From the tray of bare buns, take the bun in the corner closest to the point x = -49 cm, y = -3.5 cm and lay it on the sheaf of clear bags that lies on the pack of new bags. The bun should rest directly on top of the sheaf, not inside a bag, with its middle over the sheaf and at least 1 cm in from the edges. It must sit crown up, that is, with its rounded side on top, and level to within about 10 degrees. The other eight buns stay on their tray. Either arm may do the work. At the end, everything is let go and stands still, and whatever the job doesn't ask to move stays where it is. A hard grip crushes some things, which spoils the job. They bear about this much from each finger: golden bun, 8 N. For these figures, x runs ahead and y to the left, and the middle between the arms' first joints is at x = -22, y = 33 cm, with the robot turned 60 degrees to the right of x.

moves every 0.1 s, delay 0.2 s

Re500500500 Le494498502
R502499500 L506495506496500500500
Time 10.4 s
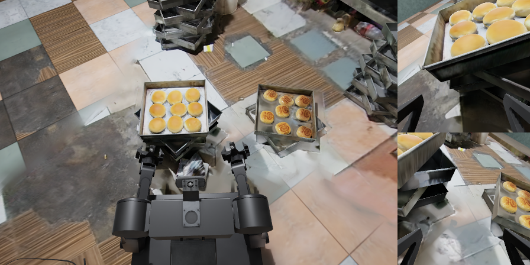C561 R540806396497539592595473515099e564799278 L425805393495538592595532492099e409798274

R502499500e501500500 L507495506496501501500e491498515
R502500500 L512483515498501500500
R502500500e501500500 L507486511e491497520
R502500500 L520476521495502499500
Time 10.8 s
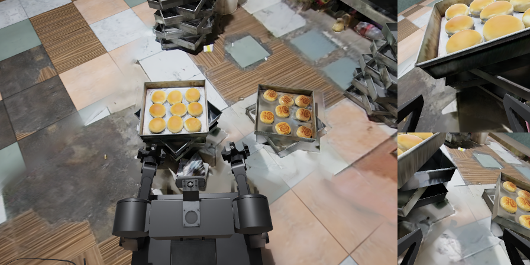C561 R540806396497539592595473515099e564799278 L427807393495545589595530490099e408798277

L531474526486503500500
L541464539488503498500
L547469540488503496500
L548490535483503497500
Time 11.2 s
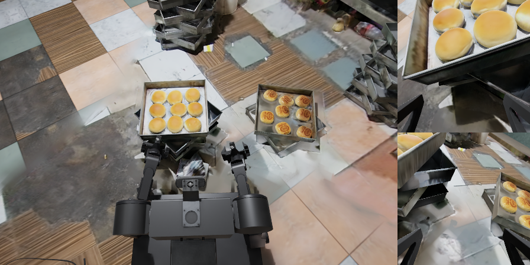C561 R540806396497539592595473515099e564799278 L435801400497559581595528484099e409797292

L545500535482503498500
L546501537482503498500
L546502536481502498500
L547503536481502498500
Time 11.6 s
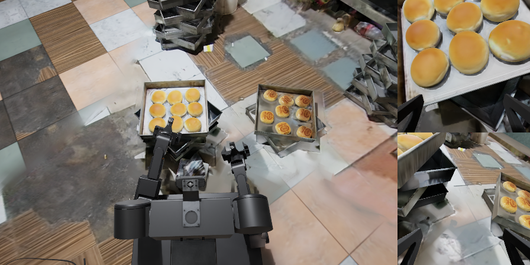C561 R540806396497539592595473515099e564799278 L452795414502576565595519474099e421793318

L547504535480503499500
L545509532480503499500
L542513531480502499500e524451552
L533524522484501500500e516458540
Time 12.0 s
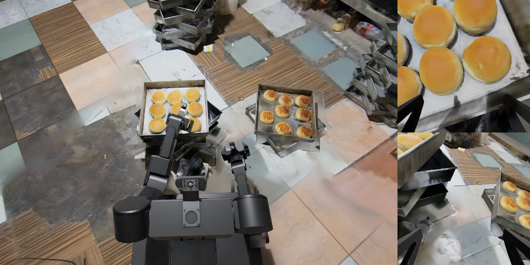C561 R540806396497539592595473515099e564799278 L470795428507589544594508468099e433782339

L519529518490501504500
L513530507491500502500
L511525502492500501500
L508511503496501501500
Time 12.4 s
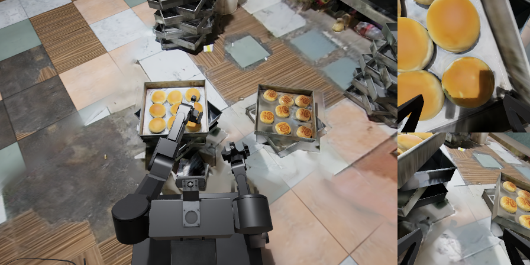C561 R540806396497539592595473515099e564799278 L481802437510595529594501465099e440768353

L505503504
L504500502e499490507
L504499500e498492505
L496498503
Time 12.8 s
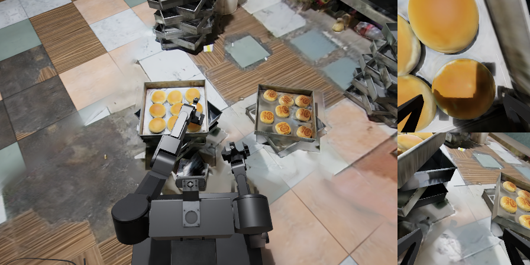C561 R540806396497539592595473515099e564799278 L484808438510597524594499465099e442764356

L493497505
L493497505
L493497504
L494498503
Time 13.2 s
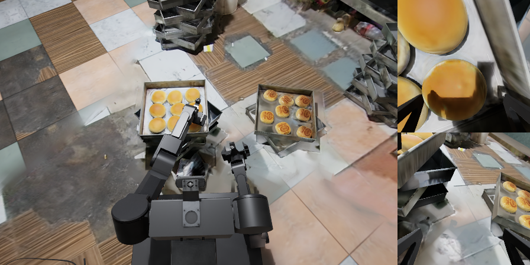C561 R540806396497539592595473515099e564799278 L486808437511597524593498463099e443763356

L495500502
L497501501
hold
hold
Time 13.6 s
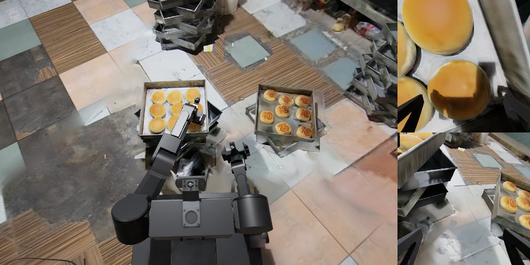C561 R540806396497539592595473515099e564799278 L485807438510597524593500464099e442762357

hold
L499502500
L499505500
L497508499
L497510498
L497511498
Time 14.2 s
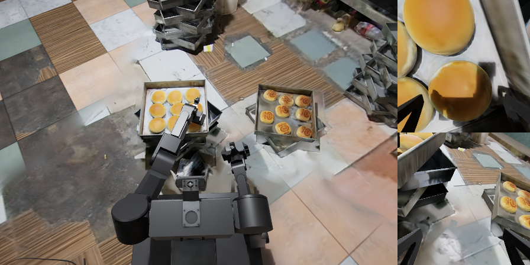C561 R540806396497539592595473515099e564799278 L484808438509597524593500464099e442762357

L497512497499499499500e493499501
L496512497e492499501
L492511498
L498509498
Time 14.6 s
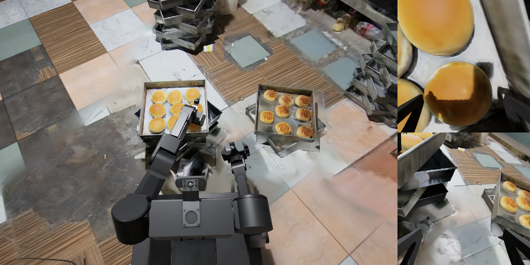C561 R540806396497539592595473515099e564799278 L484810438511596524594498465099e441762357

L502510497
L502512497
L503512496
L504511496
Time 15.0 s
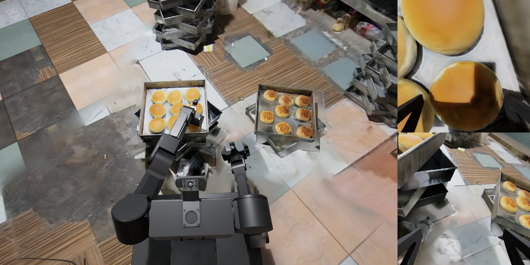C561 R540806396497539592595473515099e564799278 L482813439510596525594500466099e440762358

L505510496e500496503
L505511496e500495503
L498510499
L497509500
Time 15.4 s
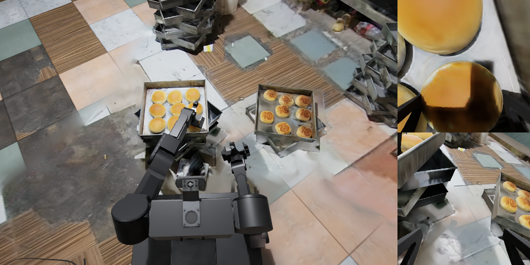C561 R540806396497539592595473515099e564799278 L484817438511596524594498465099e440761358

L499509499
L501505499
L503502499
L504501499
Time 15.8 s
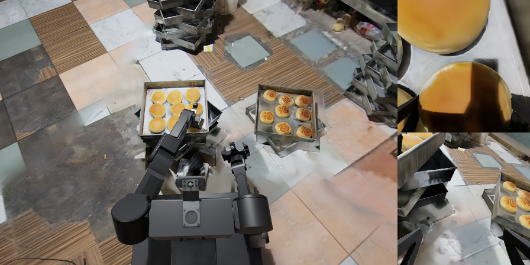C561 R540806396497539592595473515099e564799278 L482820438510596524594499465099e440760358

L504500499
L505500498
L505500498
L504500499
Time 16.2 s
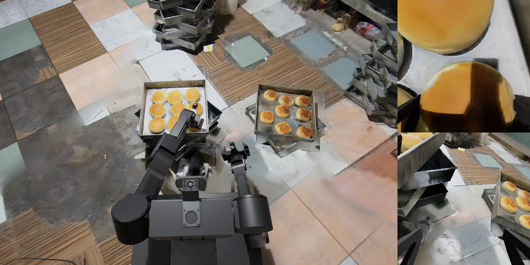C561 R540806396497539592595473515099e564799278 L482820438509597524594500466099e440760359

L503501499
L502501499
L502500499
L502501499
L502500499
L502501499
L502501499
L502501499
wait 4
L500500499500500500485
L500500500500500500485
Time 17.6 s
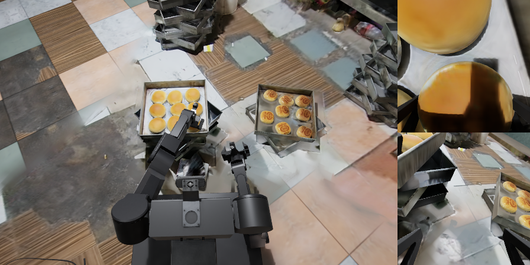C561 R540806396497539592595473515099e564799278 L482820438510597524594499465099e440760359

L500499501500500500492
hold
hold
hold
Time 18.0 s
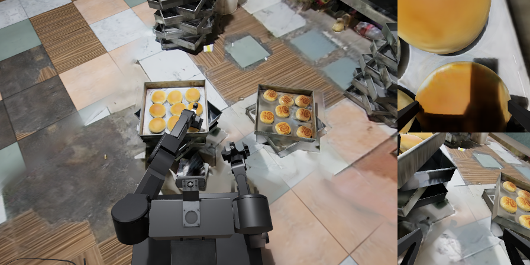C561 R540806396497539592595473515099e564799278 L482820438510597524594499465085e440760359

L500492500
L500485501
L501465503
L500447506503501500500
L500436510506501499500
L495435512506500499500
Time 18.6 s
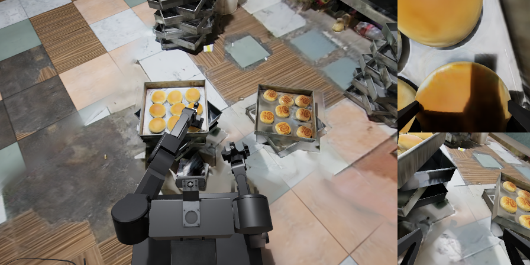C561 R540806396497539592595473515099e564799278 L484814436508598520594499465085e440760359

L495454512506500499500e487485509
L496475510505500499500e490489506
L490493506503500502500
L491497504
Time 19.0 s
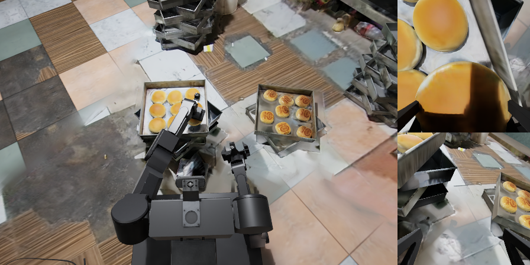C561 R540806396497539592595473515099e564799278 L485796438511597522593498464085e437757361

L491498503
L491498503
L494497503
L499497501
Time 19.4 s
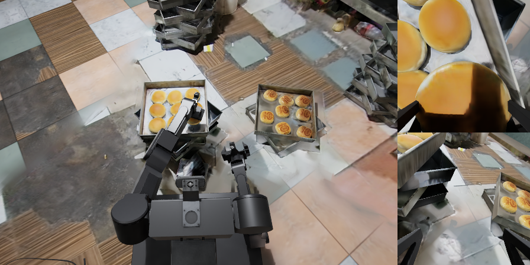C561 R540806396497539592595473515099e564799278 L484796438510597523593499464085e436756361

L501498500
hold
hold
hold
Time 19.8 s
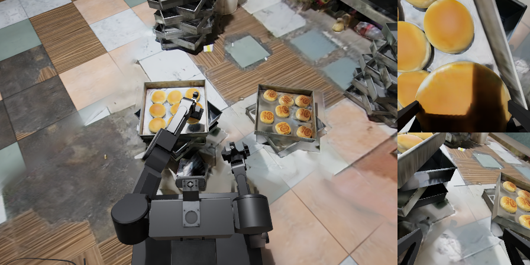C561 R540806396497539592595473515099e564799278 L483795439509597524593500464085e435756361

L499501488500502500500
L500501477500504500500
L500502459500506500500
L501502446500509500500e458514487
L505499442502511499500e447495495
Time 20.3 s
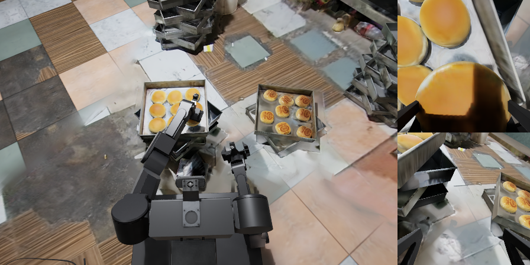C561 R540806396497539592595473515099e564799278 L482795433510597523592500462085e431760358

L494495447506512505500
L503500445503513501500
L509509441502514499500e475506487
L508530442499514499500
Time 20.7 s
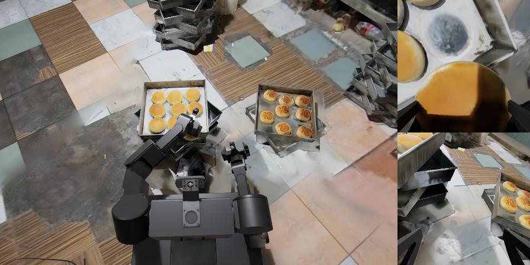C561 R540806396497539592595473515099e564799278 L481796411512597522588501452085e415763353

L500539450499513501500
L499545457498511501500
L501548460499511500500e487508487
L499553468499509501500e491506490
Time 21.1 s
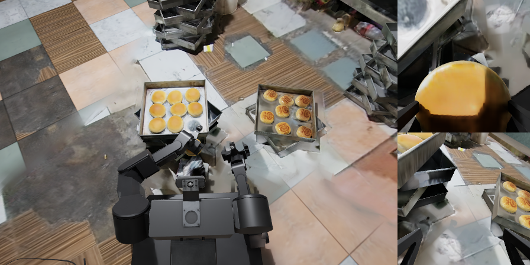C561 R540806396497539592595473515099e564799278 L484806391516596521578500437085e407767347

L494556475498507503500
L496560486497502502500
L493567491497499503500
L493562497497498503500
